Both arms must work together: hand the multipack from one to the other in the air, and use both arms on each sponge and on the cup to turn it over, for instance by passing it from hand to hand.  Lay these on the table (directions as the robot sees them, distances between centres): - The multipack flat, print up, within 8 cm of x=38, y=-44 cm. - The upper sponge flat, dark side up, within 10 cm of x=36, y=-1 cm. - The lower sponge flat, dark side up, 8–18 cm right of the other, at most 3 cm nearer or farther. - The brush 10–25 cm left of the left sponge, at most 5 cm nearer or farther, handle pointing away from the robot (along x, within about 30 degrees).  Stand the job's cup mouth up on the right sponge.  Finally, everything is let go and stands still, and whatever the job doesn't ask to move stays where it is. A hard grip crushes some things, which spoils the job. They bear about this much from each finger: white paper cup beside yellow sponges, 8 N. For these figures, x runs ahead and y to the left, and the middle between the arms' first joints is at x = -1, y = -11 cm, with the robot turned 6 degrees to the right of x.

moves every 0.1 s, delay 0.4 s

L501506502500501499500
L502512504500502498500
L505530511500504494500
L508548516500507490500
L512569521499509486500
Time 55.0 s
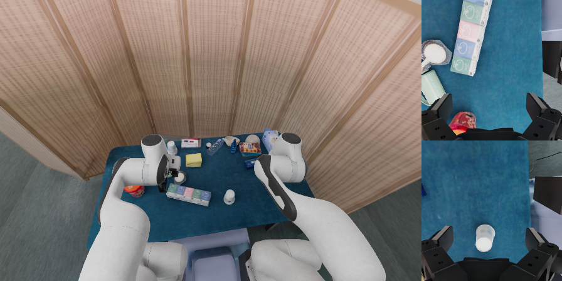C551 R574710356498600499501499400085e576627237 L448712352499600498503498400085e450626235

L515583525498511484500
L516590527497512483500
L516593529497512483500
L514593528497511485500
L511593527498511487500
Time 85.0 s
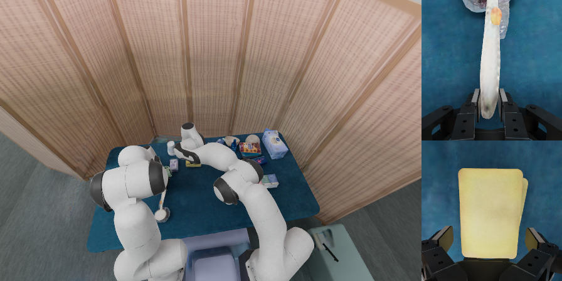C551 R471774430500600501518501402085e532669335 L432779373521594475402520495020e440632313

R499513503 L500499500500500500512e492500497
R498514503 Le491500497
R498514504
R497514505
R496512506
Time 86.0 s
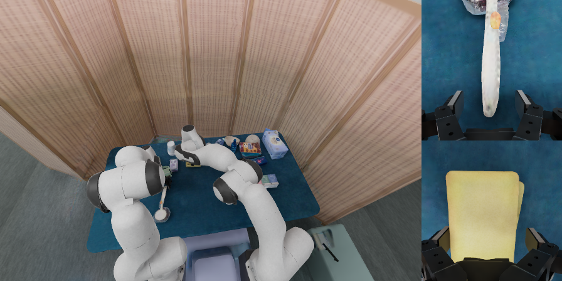C551 R473778428501600498518498402085e532670335 L432779373521594474402520495060e438632312

R496505507
R497504505
R497502504
R498500502
R498499501
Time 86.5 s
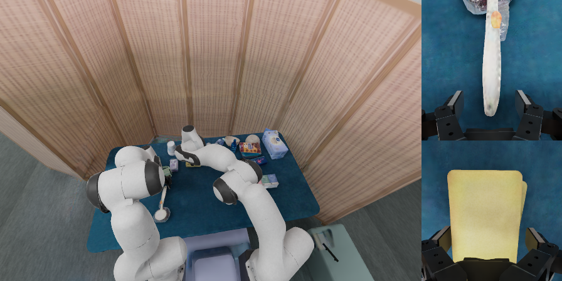C551 R472779428501600499518499402085e531671335 L432779373521594474402520495060e438632312

hold
hold
hold
hold
hold
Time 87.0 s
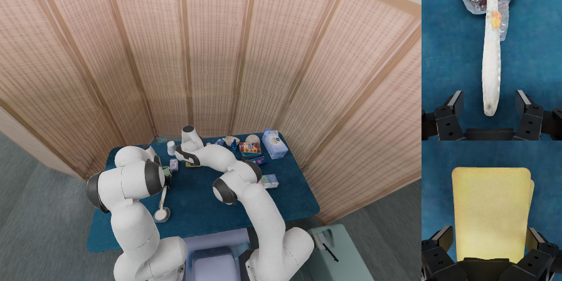C551 R472780430500600500518501402085e531672336 L432779373521594475402520495060e438632312

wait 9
R501500499499500500460 L500500500500500500525
R501500499499500500460 L500500500500500500525
R501500499499500500460 L500500500500500500522
R501500500500500500460 L500500500500500500513
R501500500500500500460
R501500500500500500460
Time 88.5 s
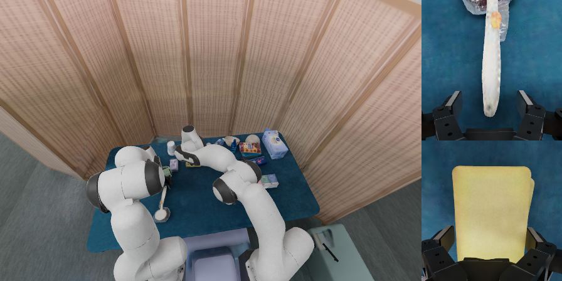C551 R471780430500600500518500402082e531673336 L432779373521594475402520495063e438632312

R501500500500500500460
R501500500500500500460
hold
hold
hold
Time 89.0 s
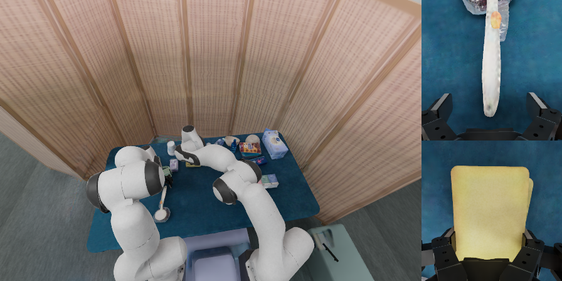C551 R471780430500600500517500402065e531672336 L432779373521594475402520495085e438631312

hold
R500494500 L499494502
R500488500 L497487504
R501471499 L496469508499498499500
R501454498500500501490 L494452512497497498500
R506438489498500511490 L507447513490489491500
R512429478496500521490 L520448513484482485500
R522435467494500529490 L532457512480476480500
R530444461495501534490 L540466513478474477500
R534454456495501536490 L542472514476473476500e478519525
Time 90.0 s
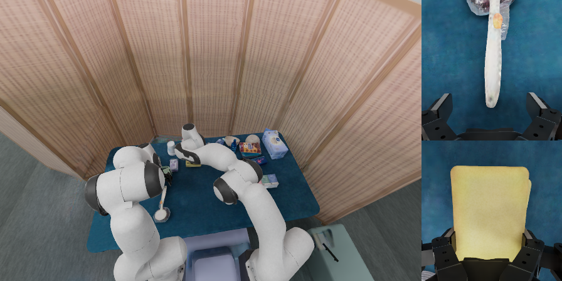C551 R471774430498600500517500402065e534669335 L431773375522594474402521493085e438630310

R534460452496502536490 L543475516476473475500e476522528
R534463451496502535490 L543476518476473474500
R533464452497502534490 L544474519476473473500
R532464454497502534490 L544472520477473473500
R531463454496501534490 L544471520477473474500
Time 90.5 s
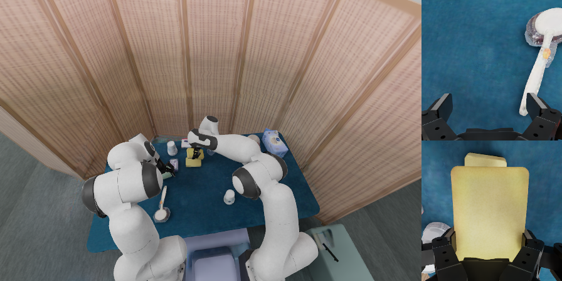C551 R476753423458590492517499401065e551649331 L443757377549580465416534458085e437630309

R530462455495501534490 L543469520477473474500
R529462457495501535490 L542467519477473474500
R527462458495501535490 L542467517478473474500
R525463458495501536490 L542467515478472474500
R520467462495501532490 L544466514478472474500
